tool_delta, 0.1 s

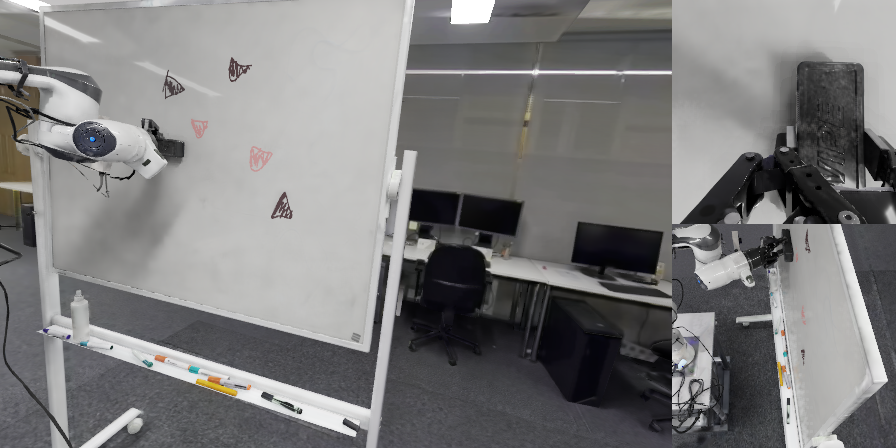R -520 10 997, -14 2 99, 1 -100 2, 50. Camera 699, 2 19 98, 100 -10 0

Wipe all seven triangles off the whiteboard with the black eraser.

R474518491501500500460
